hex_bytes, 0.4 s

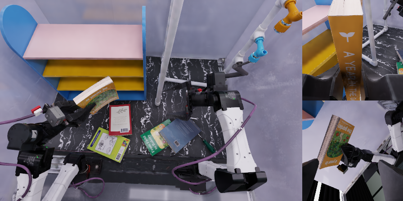R 87 566 267, -86 48 19, 15 57 -81, 96. L -207 506 234, 76 -16 63, 65 23 -72, 22. Camera 903, 2 90 44, 100 -2 0

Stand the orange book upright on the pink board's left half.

80F7DE81A80A8127DE07A9BA60D733A0C79F758FFF
